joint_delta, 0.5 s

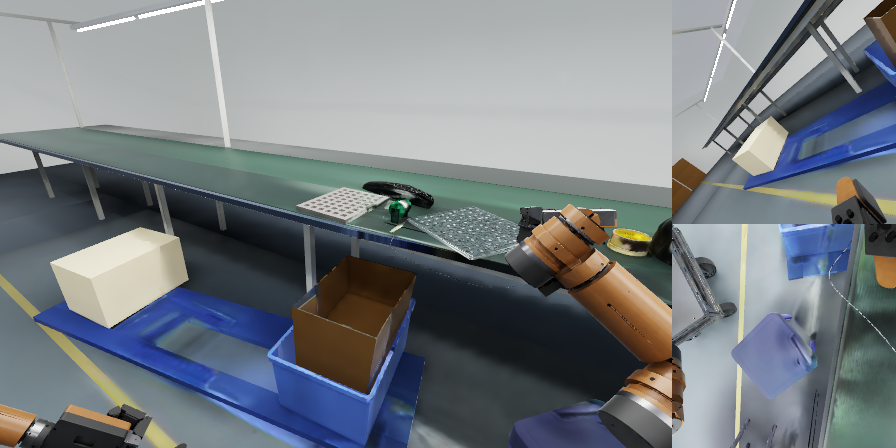R joints 158 -78 68 66 -33 -91 -137, 785 -526 13, -11 10 -99, -33 93 13, 30, tips -94 -79 144, -90 -107 145, -66 -124 145, -36 -90 44, -19 -109 34. L joints -75 -78 -152 93 -77 -116 -2, 570 502 -292, 88 28 -38, 27 -96 -7, 151, tips -94 46 167, -183 207 115, -159 232 111, -37 90 42, -18 109 35. Torso joints 179. Base. Camera 82 1 420, 92 1 -40, 1 -100 -1

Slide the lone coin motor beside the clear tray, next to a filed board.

R527475483444495510526499i500500501m500500500r500500500l500500500 Lt500500500i500500500m500500500r500500500 B500500500
